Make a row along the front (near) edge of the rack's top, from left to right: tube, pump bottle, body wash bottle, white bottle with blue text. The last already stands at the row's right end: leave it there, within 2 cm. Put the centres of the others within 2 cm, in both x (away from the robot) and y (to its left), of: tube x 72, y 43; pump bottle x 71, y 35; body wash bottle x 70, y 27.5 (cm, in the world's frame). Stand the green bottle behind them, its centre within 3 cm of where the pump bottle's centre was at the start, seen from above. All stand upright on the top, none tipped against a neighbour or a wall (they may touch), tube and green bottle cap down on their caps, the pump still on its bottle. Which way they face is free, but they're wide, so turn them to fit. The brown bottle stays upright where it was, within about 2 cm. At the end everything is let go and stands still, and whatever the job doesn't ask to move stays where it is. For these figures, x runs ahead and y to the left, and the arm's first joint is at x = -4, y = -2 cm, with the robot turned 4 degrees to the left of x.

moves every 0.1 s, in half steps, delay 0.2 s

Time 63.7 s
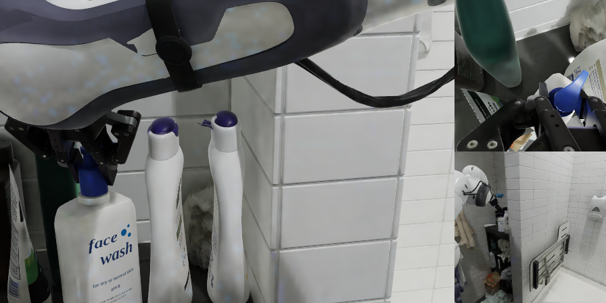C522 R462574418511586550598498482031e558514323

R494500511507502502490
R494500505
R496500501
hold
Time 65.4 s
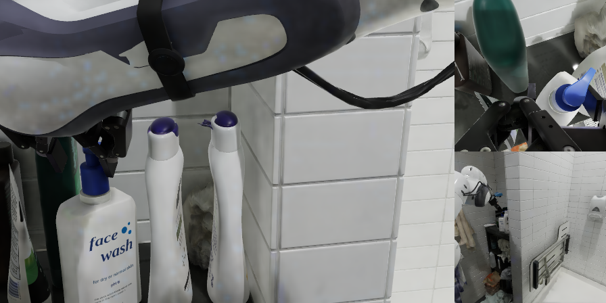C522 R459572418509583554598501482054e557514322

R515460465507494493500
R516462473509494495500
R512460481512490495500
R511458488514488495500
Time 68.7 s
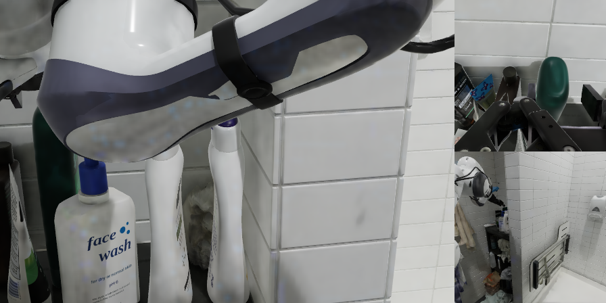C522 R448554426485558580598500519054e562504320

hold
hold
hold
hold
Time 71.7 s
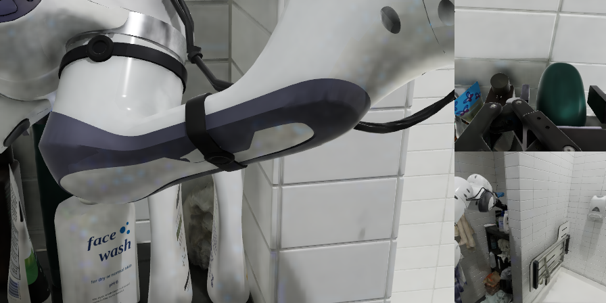C522 R446568440486559580598498519067e556522326

R501490504
R503494500
hold
R503504497
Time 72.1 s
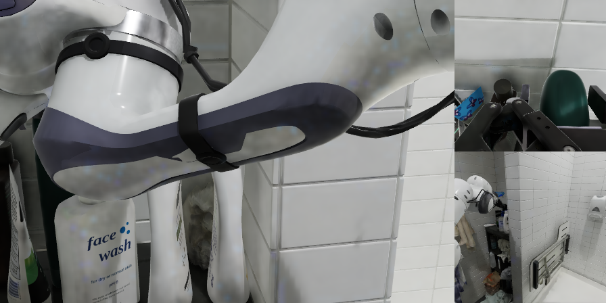C522 R445566441485558580598499519067e555524326

R503504497
R503504497
R503504497
R503502497
R503502497
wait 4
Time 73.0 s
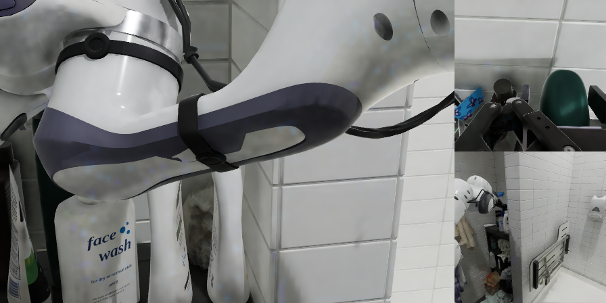C522 R445566441485558580598499519067e555524326

R503496500
R503496500
R503496500500500500460
R503496500500500500460
R503496500500500500460
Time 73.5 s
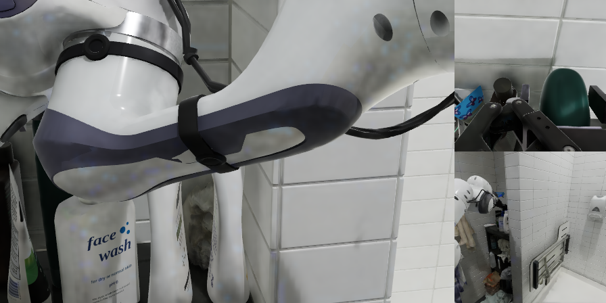C522 R445566441485558580598499519064e555524326

R501496499500500500460
R501498499499500501460
R501498499499500501460
R501490499499500501460
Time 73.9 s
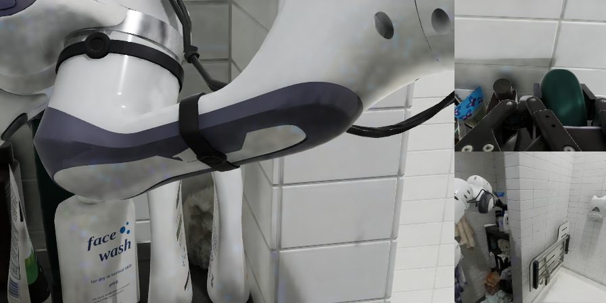C522 R445566441485558580598499519044e555524326

R499484499500500500460
R499472499
R499462499
R499460499
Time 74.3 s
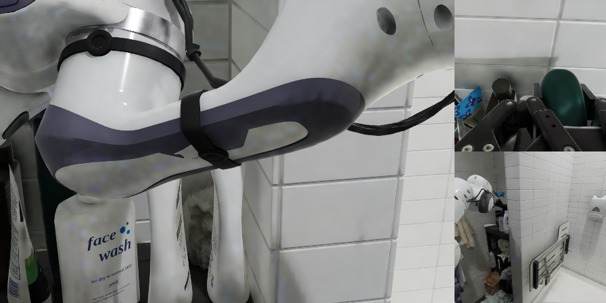C522 R446566441485559579598500519044e556523326

R499460499
R500470500
R500480500
R500488500
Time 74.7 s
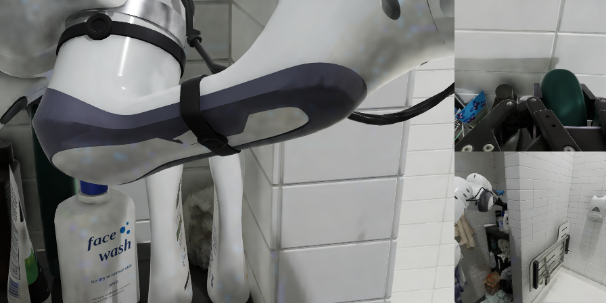C522 R446562441484558580598501519044e556522326

R500490500
R500490500
R500490500
R500490500
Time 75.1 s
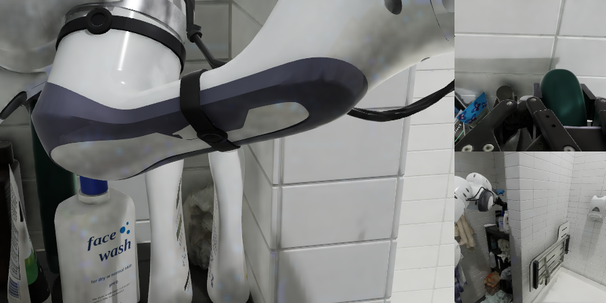C522 R446561441484558580598500519044e556521325

R499490501
R498492504
R498496504
hold
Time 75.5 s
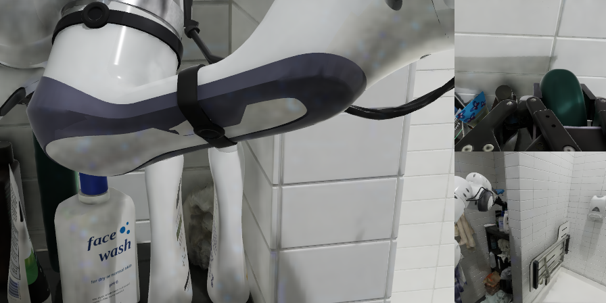C522 R446560440485559580598499519044e556521325

R497504503
R496506501
R496506501
R496506501
R497504500
hold
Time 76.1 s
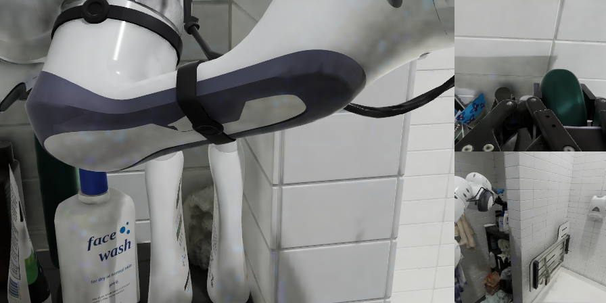C522 R446559441485559580598499519044e556521325

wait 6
R516500512500504500490
R534500523
R556500533500510500490
R574500538500512500490
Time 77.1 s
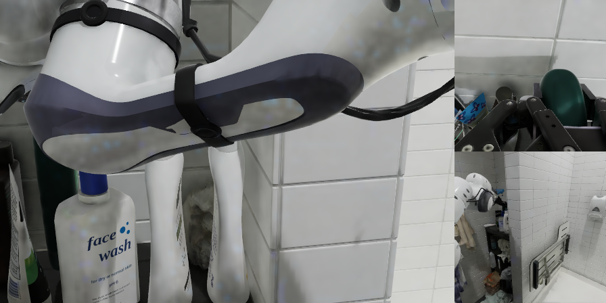C522 R446560441485559580598499519044e556522326

R580500530500514500490
R584500519500514500490
R580496506500512500490
R580496496500512500490
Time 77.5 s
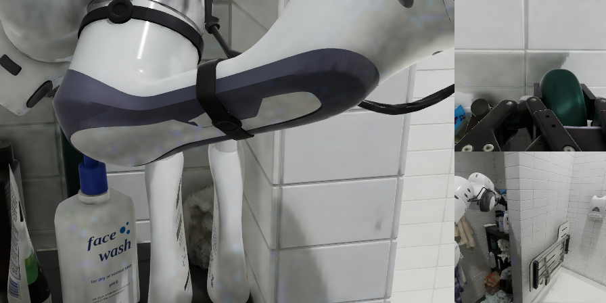C522 R455561448490559580599499512044e559520327

R564494491500508500490
R559498488500508500490
R556502488501506499490
R546504489
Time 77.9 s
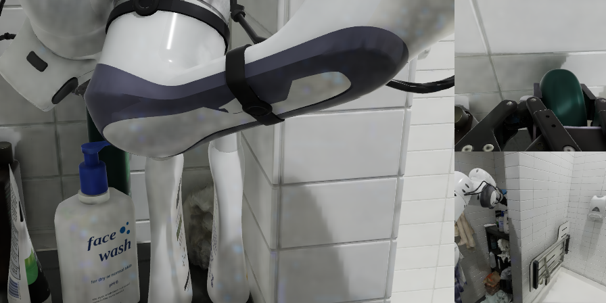C522 R462560449494559580600500507044e562515328

R542508490
R537510491503502500490
R534510494
R530510495
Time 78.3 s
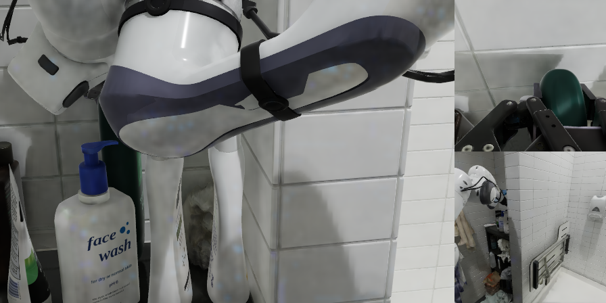C522 R465562449496560580600499505044e563513327

R527510495
R524504494
R522502494
R522502494
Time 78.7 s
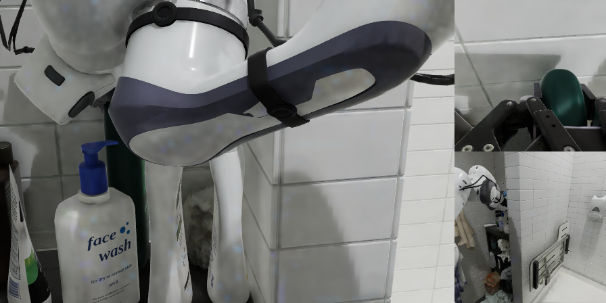C522 R466565449497560580600499505044e564512327

R522500494
R520502496
R520500496
R520500496
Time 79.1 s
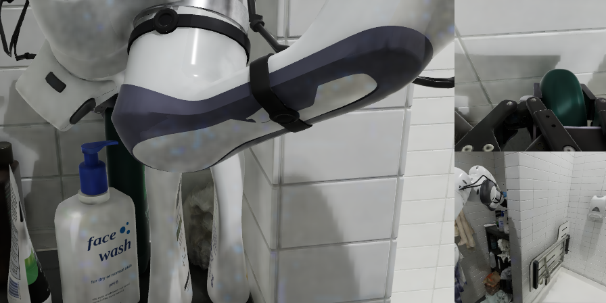C522 R466566448497560580600499505044e564512327

R520500496
R520500496
R520500496
R520504493
R518510490
R512516487
